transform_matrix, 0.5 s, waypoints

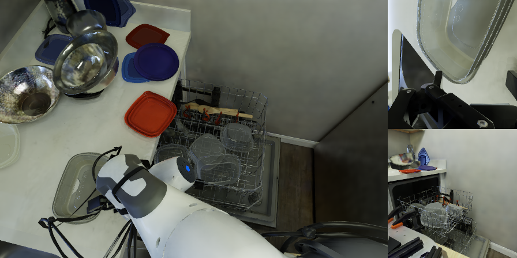R 173 478 55, -25 72 -64, 21 -61 -77, 81. Camera 88 197 825, 45 5 -89, 11 -99 0
matrix: 0.944 0.215 -0.252 0.173 0.331 -0.605 0.724 0.478 0.003 -0.766 -0.642 0.055; gripper: 0.081

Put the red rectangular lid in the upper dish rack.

matrix: 0.828 0.531 -0.182 0.211 0.536 -0.653 0.535 0.435 0.165 -0.541 -0.825 0.118; gripper: 0.069
